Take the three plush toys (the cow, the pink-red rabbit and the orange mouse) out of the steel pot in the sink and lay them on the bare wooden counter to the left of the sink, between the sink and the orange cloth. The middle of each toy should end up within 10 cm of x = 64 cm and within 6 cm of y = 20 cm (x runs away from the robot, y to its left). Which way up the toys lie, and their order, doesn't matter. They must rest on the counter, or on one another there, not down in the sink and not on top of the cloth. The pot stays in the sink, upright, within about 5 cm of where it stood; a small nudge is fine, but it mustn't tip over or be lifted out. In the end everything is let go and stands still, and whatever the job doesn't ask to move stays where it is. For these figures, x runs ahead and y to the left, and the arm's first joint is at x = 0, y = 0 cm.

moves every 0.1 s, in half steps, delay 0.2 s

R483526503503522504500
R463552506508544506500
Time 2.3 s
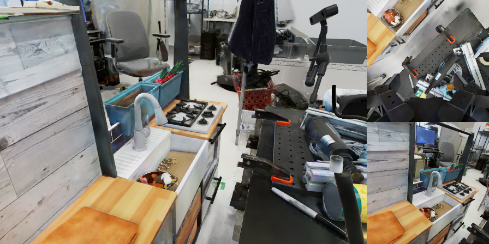C526 R555494389499600500591501542085

R443582507511568510500
R436594508512576511500
R431606508512584511465
R430610509512588511465
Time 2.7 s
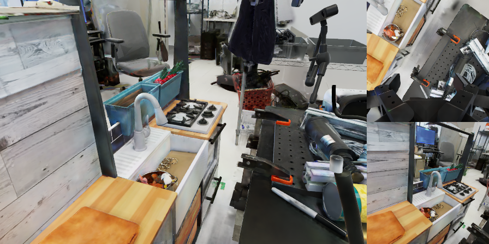C526 R547503390495600506599504514085

R430612509514590512466
R430612509513590514481
R430612509514590512500
R431612508512590511500
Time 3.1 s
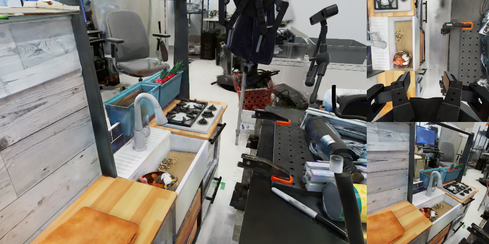C526 R534522392493598518591514460052

R431612508514590512500
R431610508514588512500
R428610508514588512500
R428610508514588512500
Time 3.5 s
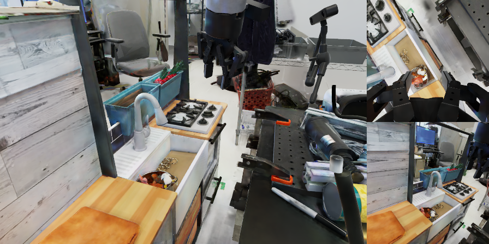C526 R520542394499596530552525419050

R430610509513590514500
R430610509513590514500
R434612511514590512500
R436614512515590510500
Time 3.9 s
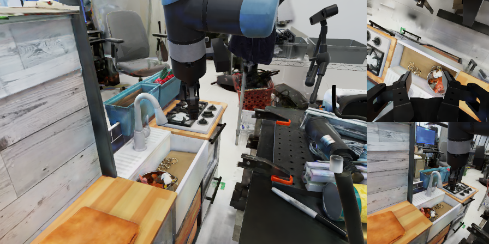C526 R507562396510593535498536407050

R444612517514586512500
R448610518514584512500
R459602519510560507500
R463596519507540504500
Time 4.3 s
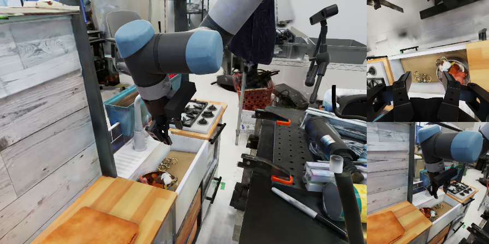C526 R494582399523591534446541427050

R474582520502516501500
R477574520500506500500
R485558517
R488550514
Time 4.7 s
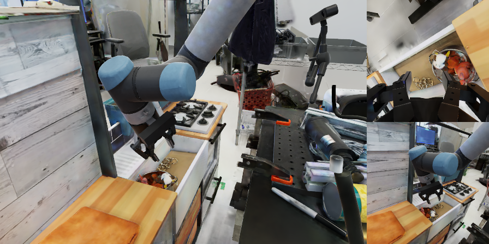C526 R487598403528591532429542444050

R495528509
R501514503
R504504500
R504504500
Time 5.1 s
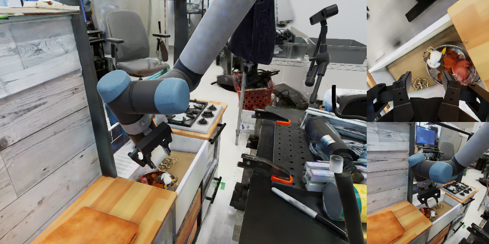C526 R484605405528591532429542443050

R504504500
R504504500
R504504500
R503502499
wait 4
R501524503492518507494
R502548505484536514494
R503566508479546519494
R503566508480544517500
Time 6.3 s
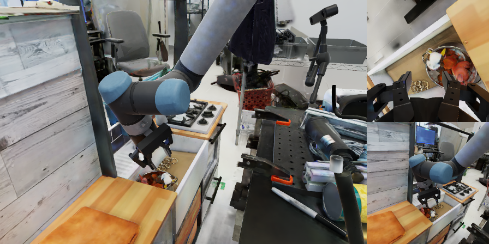C526 R485608405528592527425539447047

R504560509488526510500
R504552509495510504500
R504538506
R504528506
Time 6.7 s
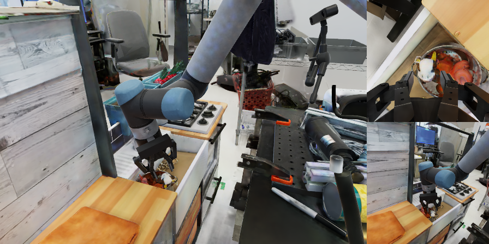C526 R486620406524596511411527462044

R501514503500502500460
R498506504500500500460
R497500501502500501460
R497500501502500501472
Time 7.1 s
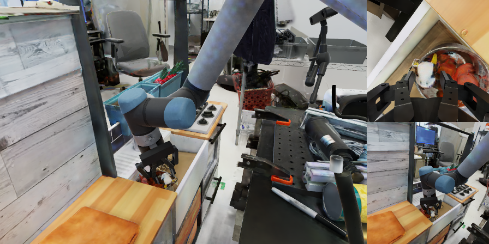C526 R487625407524596512412527462043

R498500499500500500478
R497500501500500500478
R498500499500500500478
hold
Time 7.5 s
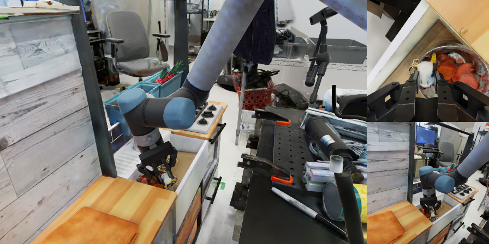C526 R487625407524596512412527462022

hold
R498486499
R496472498
R493450496
R491440495
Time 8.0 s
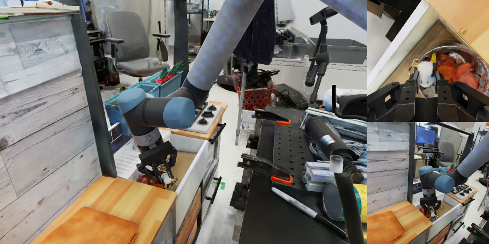C526 R487624407524596512412527462022

R491428491
R493422487
R497426479
R500432473
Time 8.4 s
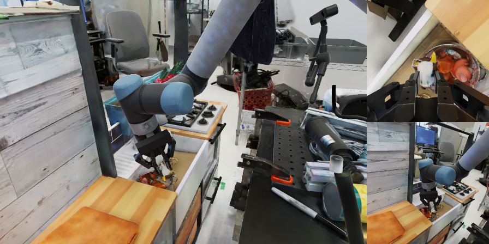C526 R486614406525596512412527462022

R499460479
R497478492
R498494499
R498494499
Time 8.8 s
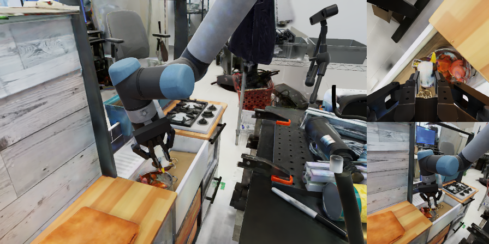C526 R486604402524596512412527462022

R498494499
R499496502
hold
hold
hold
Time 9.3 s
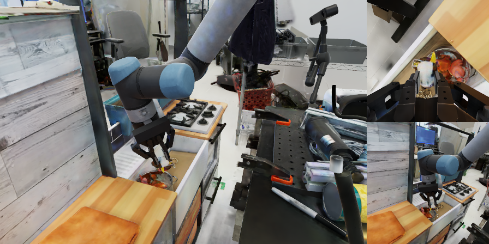C526 R485604402524596512411527462022

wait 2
R494492472500488509490
R489482443501476516490
R480478411503462526490
R475478400503456529490
R472486396502456530490
R470492400502458528490
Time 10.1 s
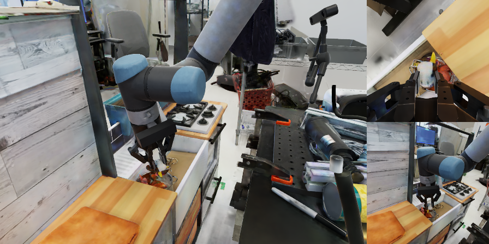C526 R483601392511598516416518448022

R473504412502462523490
R475510420503466521490
R483524440503478513490
R489532452501488507490
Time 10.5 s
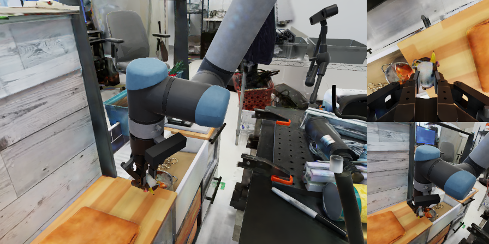C526 R478599374489598517431505428022

R495536470
R497532480
R499522493
R500512496
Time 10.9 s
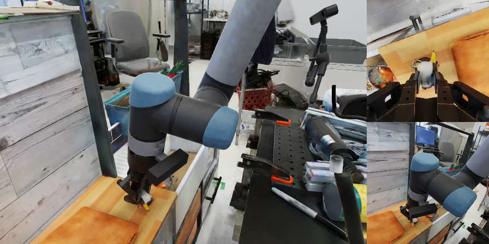C526 R476604366483597517436502423021

R501506498500500500524
R501506498501500498524
R501506498501500498524
R501504498500500500517
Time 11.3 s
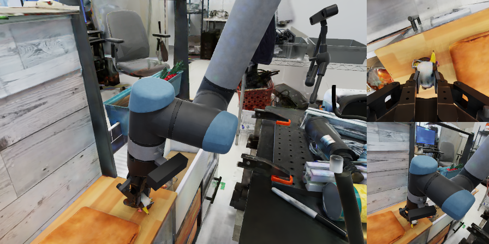C526 R475605365483597517436502423025

R500502500500500500505
hold
hold
R503480499
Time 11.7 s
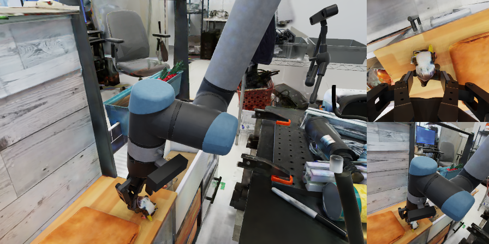C526 R475606365483597517436502423046

R504460500
R507440522499492502500
R507436544498486504500
R507458580496458507500
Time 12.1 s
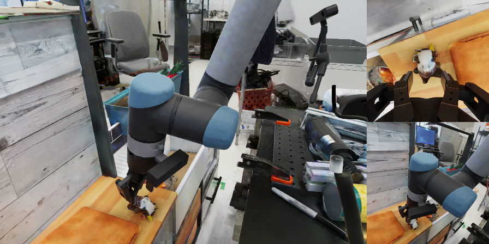C526 R476602366483597517437503423046

R505480601495438509500
R501512613495422511494
R497528608494424512494
R491550588495428511494
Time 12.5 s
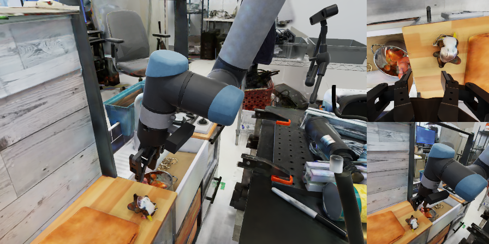C526 R477596380476597508461498408046

R487560570495434511500
R485562551495444509500
R487560543496452507500
R489548535498472504500
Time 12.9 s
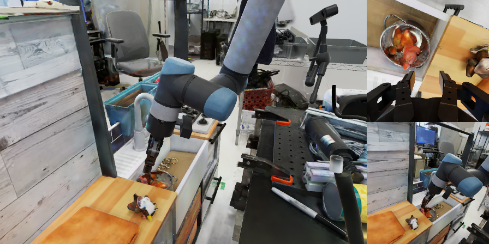C526 R476605395469595492505493400040

R492542529499488502500
R495522518
R498510508
hold
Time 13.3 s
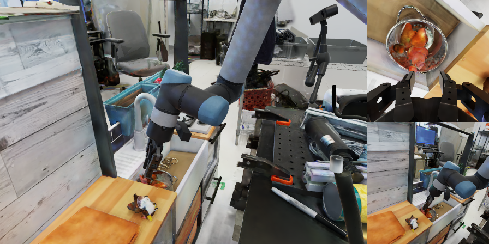C526 R474614401468594485522492403040

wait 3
R493520505496502503500
R486542511493504505500
R488562514491504509500
R495566515491504509500
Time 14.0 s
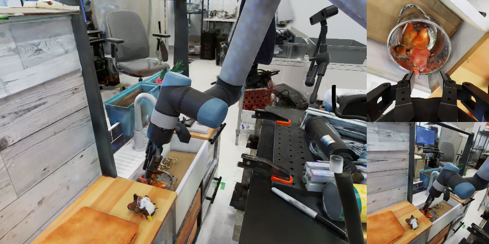C526 R473616402467593484522491403040

R497562510495502506500
R494556504
R492540498
R493532496
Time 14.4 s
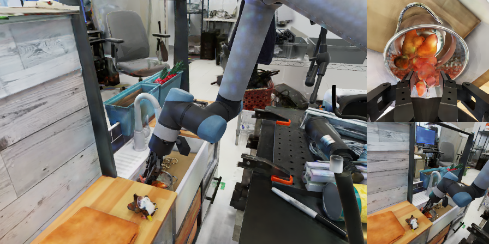C526 R472628404463591481520488403040

R495516497500500500460
R497508496500500500460
R499500497500500500461
R499500497500500500475
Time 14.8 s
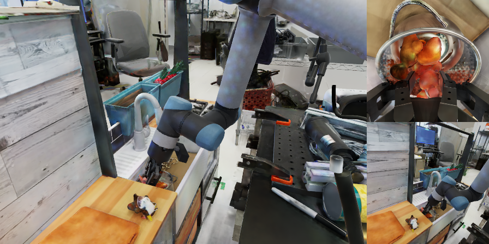C526 R471633404462591481520488403032

R499500497501500498478
R499500497501500498478
R501500498500500500478
hold
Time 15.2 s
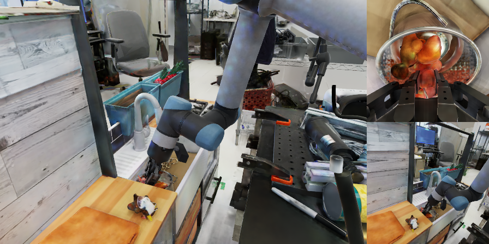C526 R471633404463591481520488403022

R504484497
R505466498
R504438493
R501424489500500500480
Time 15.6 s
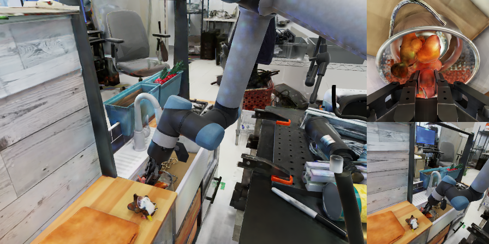C526 R471632404462591481520488403021

R494410481500500500480
R486404479500500500480
R477408479
R475418483
